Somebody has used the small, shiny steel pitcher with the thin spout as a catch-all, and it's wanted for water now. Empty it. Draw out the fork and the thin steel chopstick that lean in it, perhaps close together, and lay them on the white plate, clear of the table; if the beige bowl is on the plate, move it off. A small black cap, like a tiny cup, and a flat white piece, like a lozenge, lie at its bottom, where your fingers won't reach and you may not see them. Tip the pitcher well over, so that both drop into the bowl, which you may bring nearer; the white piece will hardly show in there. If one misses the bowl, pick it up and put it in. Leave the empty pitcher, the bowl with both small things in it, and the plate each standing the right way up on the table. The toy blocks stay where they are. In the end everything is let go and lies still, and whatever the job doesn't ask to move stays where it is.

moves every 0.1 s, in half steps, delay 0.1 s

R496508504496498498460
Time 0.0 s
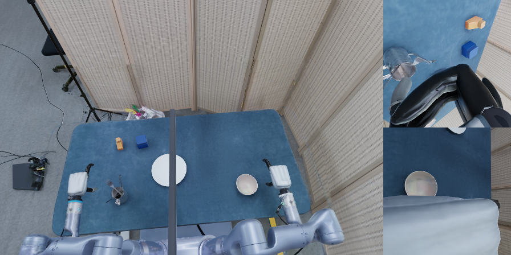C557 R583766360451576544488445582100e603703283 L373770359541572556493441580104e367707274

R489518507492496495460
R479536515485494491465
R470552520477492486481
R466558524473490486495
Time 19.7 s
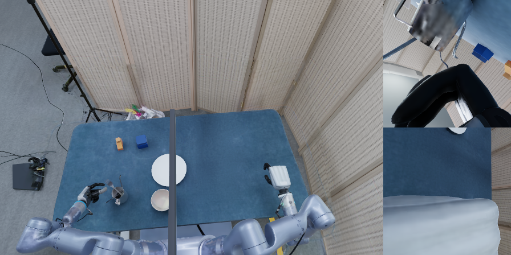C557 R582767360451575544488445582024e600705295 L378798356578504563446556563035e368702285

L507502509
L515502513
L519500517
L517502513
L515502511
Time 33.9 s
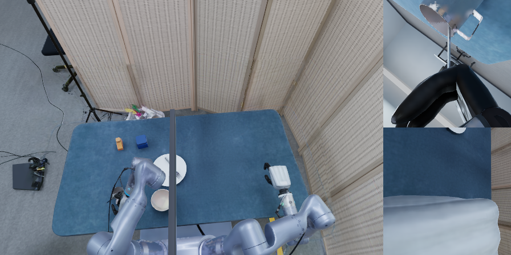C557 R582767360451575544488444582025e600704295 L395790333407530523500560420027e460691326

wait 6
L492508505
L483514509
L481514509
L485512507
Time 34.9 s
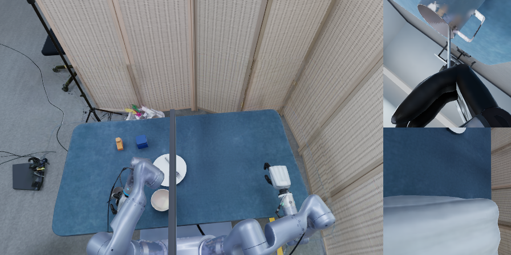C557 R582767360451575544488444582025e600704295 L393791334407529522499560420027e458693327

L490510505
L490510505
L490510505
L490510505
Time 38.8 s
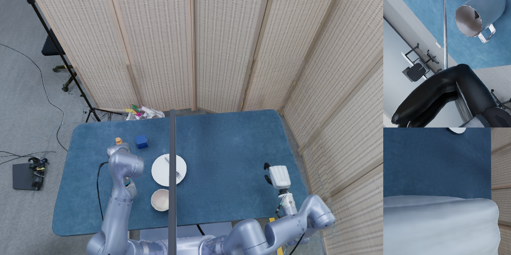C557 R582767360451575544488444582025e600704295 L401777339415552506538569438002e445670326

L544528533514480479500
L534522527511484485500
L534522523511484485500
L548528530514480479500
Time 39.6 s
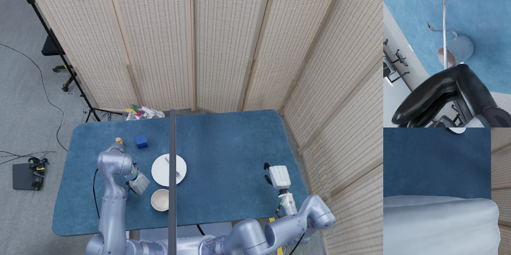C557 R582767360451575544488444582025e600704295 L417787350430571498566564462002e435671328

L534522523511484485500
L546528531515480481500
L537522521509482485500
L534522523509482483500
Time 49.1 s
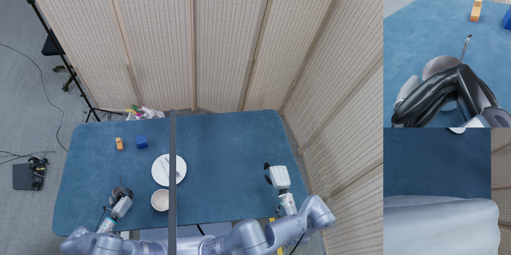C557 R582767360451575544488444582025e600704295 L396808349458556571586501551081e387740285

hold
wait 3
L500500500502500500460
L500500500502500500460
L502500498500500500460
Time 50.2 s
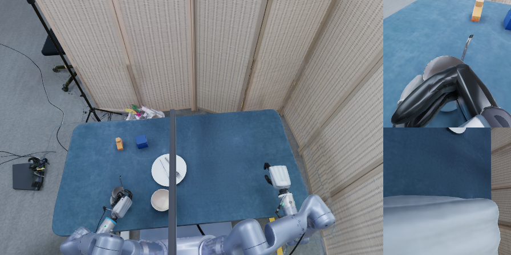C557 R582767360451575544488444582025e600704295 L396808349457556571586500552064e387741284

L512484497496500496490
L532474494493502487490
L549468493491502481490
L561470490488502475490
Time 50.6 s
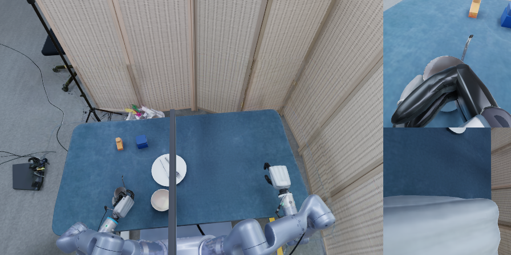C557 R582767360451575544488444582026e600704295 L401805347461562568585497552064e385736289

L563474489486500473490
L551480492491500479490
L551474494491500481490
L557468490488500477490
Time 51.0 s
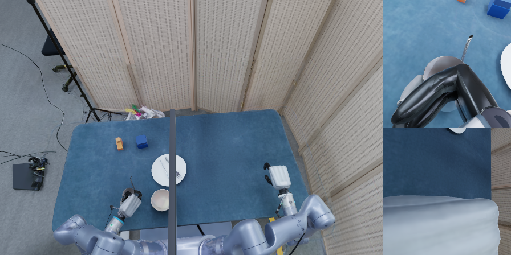C557 R582767360451575544488444582026e600704295 L412802345472573562584488552064e383732294

L553470494489500479490
L559462490488500475490
L575452487484500469490
L577456488484502469490
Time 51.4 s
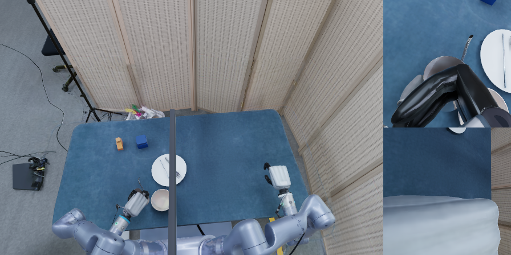C557 R582767360451575544488444582026e600704295 L426795342487584553581478555064e383727299

L569468489486502473490
L551478492489500479490
L553488492488500477490
L565496489486500473490
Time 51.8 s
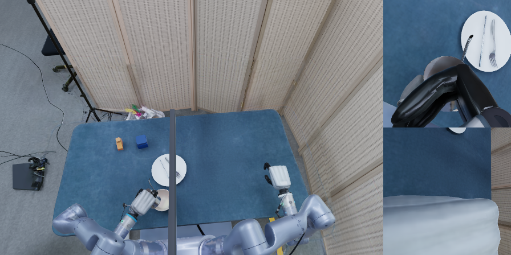C557 R582767360451575544488444582026e600704295 L439789339504590544576469557064e384725302

L553498490489500479490
L553506490487500479490
L559514490486500475490
L553512490489500479490
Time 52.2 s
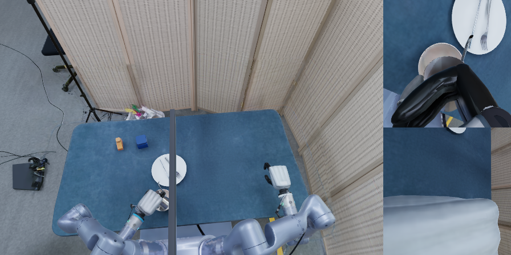C557 R582767360451575544488444582026e600704295 L450790337519592535570462560064e386729303

L541514493493498485490
L534518494493498485490
L529518494493500487490
L520512495495500492490
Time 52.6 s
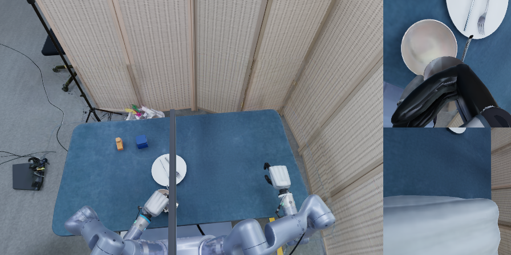C557 R582767360451575544488444582026e600704295 L459794335530591529566458563064e390734302

L518508497497500492490
L512506499496498494490
L510506499498498496490
L510508499498500496490
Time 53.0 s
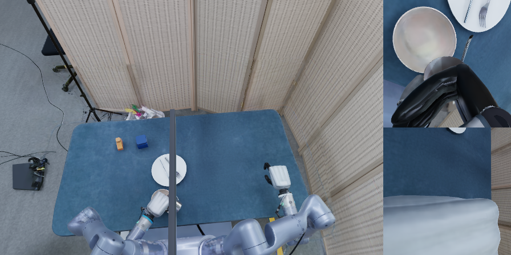C557 R582767360451575544488444582026e600704295 L462796335534590526564457564064e392736301

L510508499498500494490
L510506499498498494490
L510504499
L506502500
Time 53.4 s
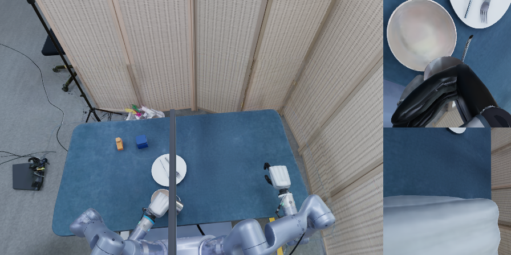C557 R582767360451575544488444582026e600704295 L464798334537589525562456565064e393737301

hold
hold
hold
L498498502496500494490
L494498504493500487490
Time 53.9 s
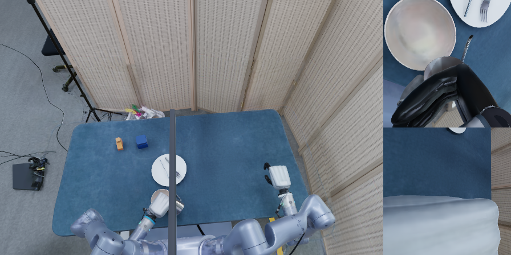C557 R582767360451575544488444582026e600704295 L465798334539589524561455565064e393738301

L487496507489500479490
L485496509484502473490
L481498511484502473490
L481498511484502471490
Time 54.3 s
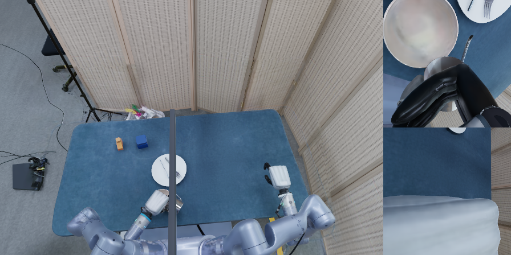C557 R582767360451575544488444582026e600704295 L463797335555582515552452571064e391735301

L483498509484502471490
L481498509484500471490
L481498509484500471490
L481498509484500471490
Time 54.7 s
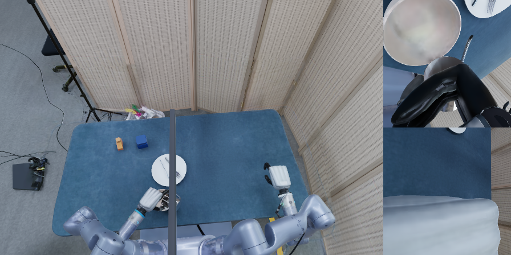C557 R582767360451575544488444582026e600704295 L460797337574568504540451577064e389733301

L481500509484500471490
L481502509484500471490
L483502507482502469490
L485502507482502469490
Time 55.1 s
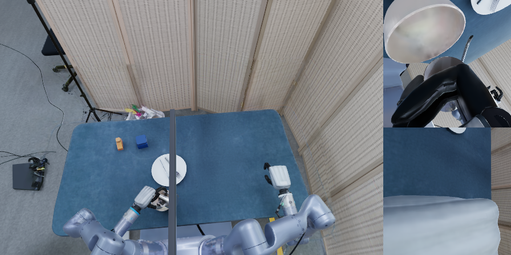C557 R582767360451575544488444582026e600704295 L457797339586551497530454583064e389734300

L485506507484500471490
L488506505486500473490
L492504503491500483490
L492504503491500483490
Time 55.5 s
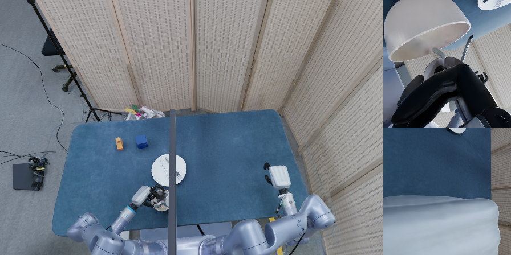C557 R582767360451575544488444582026e600704295 L454797341595529491520460589064e391738297

L492504503488500477490
L492506503491500481490
L494504502493500485490
L494502502493500485490
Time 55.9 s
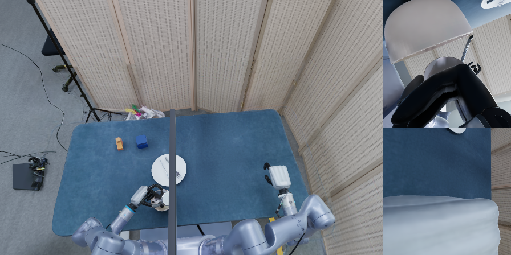C557 R582767360451575544488444582026e600704295 L451798342599513489514465593064e394743293

L498502500497500492490
hold
hold
hold
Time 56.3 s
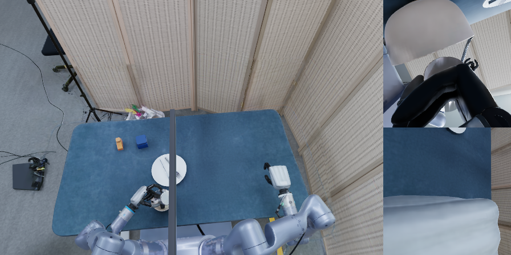C557 R582767360451575544488444582026e600704295 L451799342599508489513466593064e396745292

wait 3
L502498498503500508490
L506496496507500515490
L510492497513500521490
L512492495518500529490
L512488495518500531490
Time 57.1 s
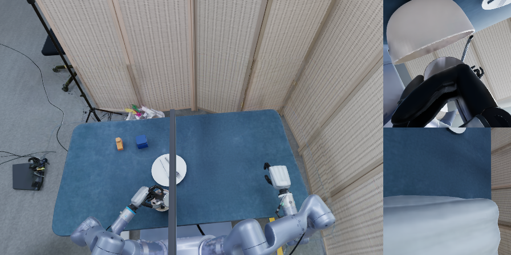C557 R582767360451575544488444582026e600704295 L453798341597523491518461590064e393741294

L512488497516500531490
L514490497516500529490
L514494495518500529490
L514496495518500531490
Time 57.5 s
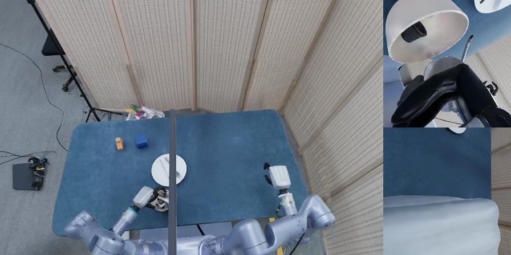C557 R582767360451575544488444582026e600704295 L456797339588547496529454584064e389735299

L516496495516500531490
L516496495516500529490
L517498493518500529490
L517500493518500529490
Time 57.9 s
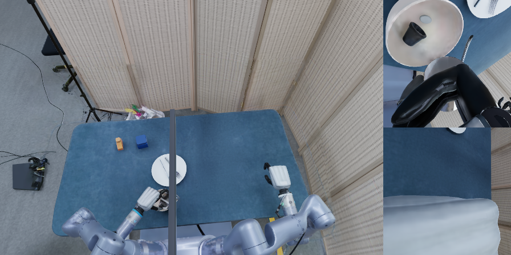C557 R582767360451575544488444582026e600704295 L459797337574567504541451577064e388733300

L519500491516500529490
L519500491516500529490
L519498491516500529490
L519498493516500529490
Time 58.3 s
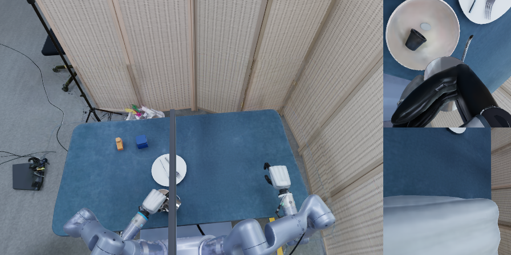C557 R582767360451575544488444582026e600704295 L462797336555582515553452570064e389734300

L517500491516500529490
L490482497516500529490
L464462503516498529490
L443462512518498529490
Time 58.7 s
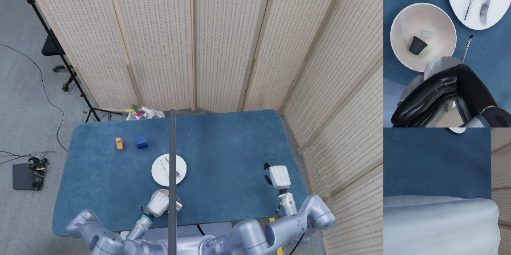C557 R582767360451575544488444582026e600704295 L463796335537590524563456565064e390735300

L439468514514500525490
L447478510511500521490
L445486512513500521490
L437490513516502525490
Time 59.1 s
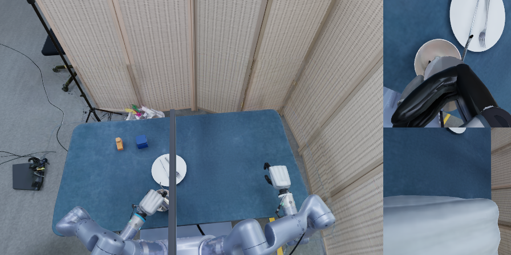C557 R582767360451575544488444582026e600704295 L450789337518592536571463560064e384728300

L447494510513500521490
L449500510513500521490
L439504514514500525490
L445504512511500521490
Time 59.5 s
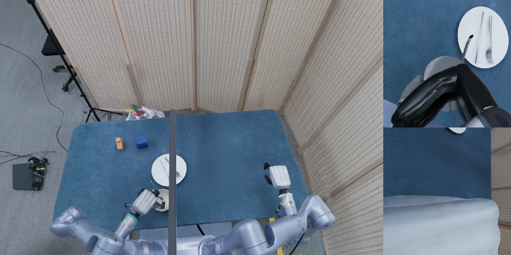C557 R582767360451575544488444582026e600704295 L438789340502589545577469556064e381725299

L451516511511500521490
L443528512514500523490
L445530508513500521490
L449530508513500521490
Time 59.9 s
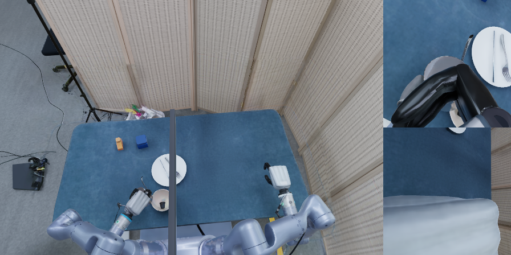C557 R582767360451575544488444582026e600704295 L428792342490585552581476554064e380724297

L447534510512500523490
L447536510513500521490
L443530512512500523490
L437524513514498525490
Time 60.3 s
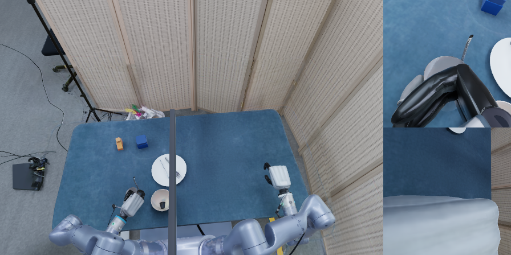C557 R582767360451575544488444582026e600704295 L417799344477577560584484552064e380729293

L447518510513498521490
L455514509509498517490
L459510509509500517490
L463510509509500515490
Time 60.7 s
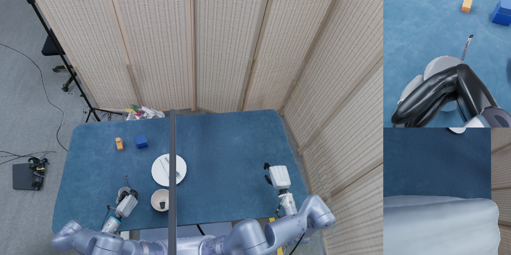C557 R582767360451575544488444582026e600704295 L405803347465565567586494551064e382733288

L471508506507498511490
L475506506505498508490
L484502505
L490506503502500504490
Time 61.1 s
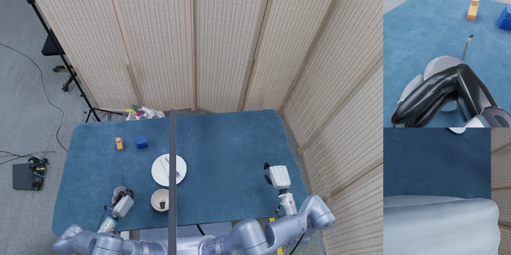C557 R582767360451575544488444582026e600704295 L400805348460560569586498551064e383735286

L492510503
L492512501502498504490
L490512501
L490512503502500502490
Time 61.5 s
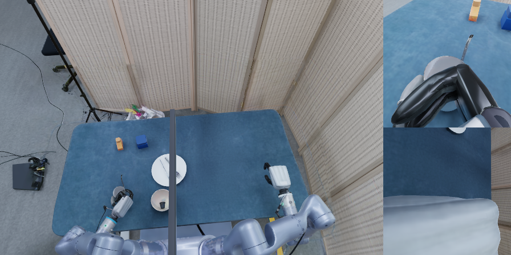C557 R582767360451575544488444582026e600704295 L398807348458558570586500551064e384738284

L490508503
L496504500
hold
hold
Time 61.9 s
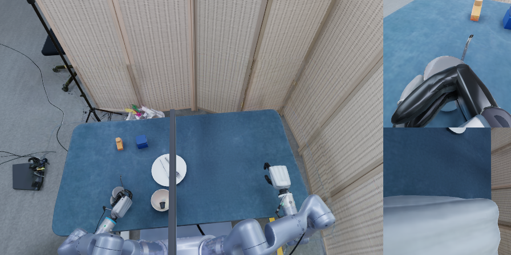C557 R582767360451575544488444582026e600704295 L396808349458557571586500551064e386740283

hold
L500500502502498502528
L500500502502498502528
L498500502500500500521
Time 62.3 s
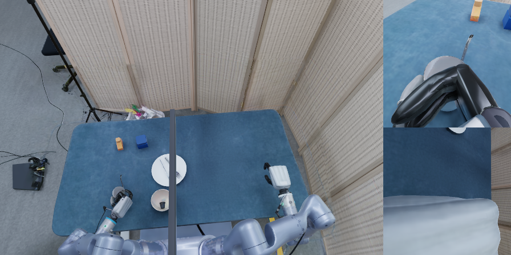C557 R582767360451575544488444582026e600704295 L397808349458556571586500551064e386740283

L498502500500500500505
hold
hold
hold
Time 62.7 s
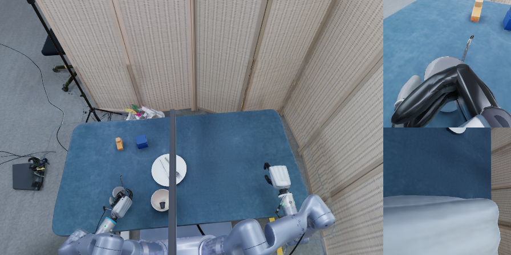C557 R582767360451575544488444582026e600704295 L396808349457556571586500551078e386740283

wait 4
L505486490
L512470479
L501442482
L487424487
L457416507
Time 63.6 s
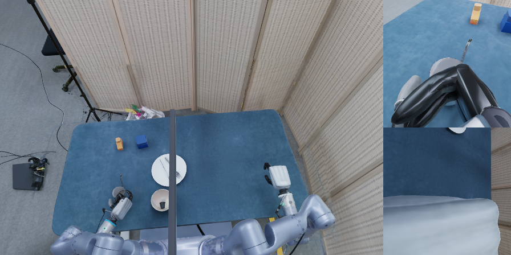C557 R582767360451575544488444582026e600704295 L398803345457557571586500552078e382735284

L438418524
L446434526
L465454518
L485478509
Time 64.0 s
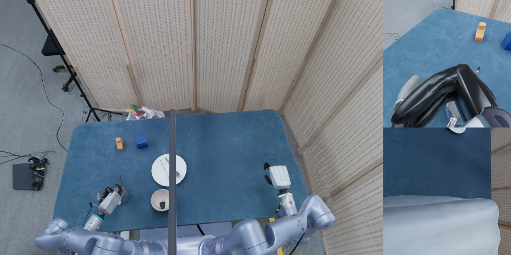C557 R582767360451575544488444582026e600704295 L387786348457556571586500552078e374720288

L496490504
hold
hold
hold
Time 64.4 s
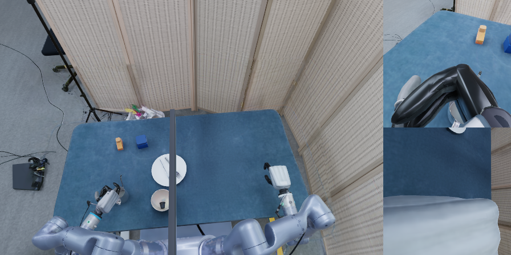C557 R582767360451575544488444582026e600704295 L386785349457556571586500552078e373717289

hold
hold
hold
hold
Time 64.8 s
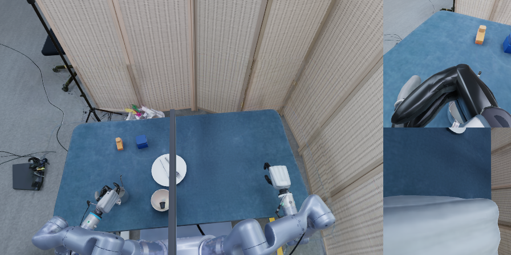C557 R582767360451575544488444582026e600704295 L386784349457556571586500551078e373717289

hold
hold
hold
hold
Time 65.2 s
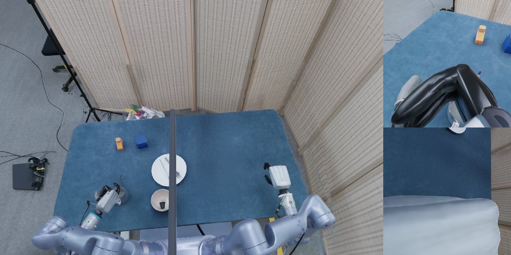C557 R582767360451575544488444582026e600704295 L386784349457556571586500551078e373717289

hold
hold
hold
hold
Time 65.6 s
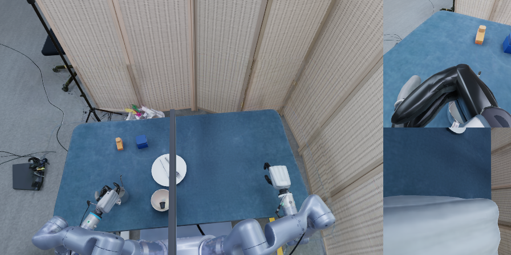C557 R582767360451575544488444582026e600704295 L386784349457556571586500551078e373717289

done
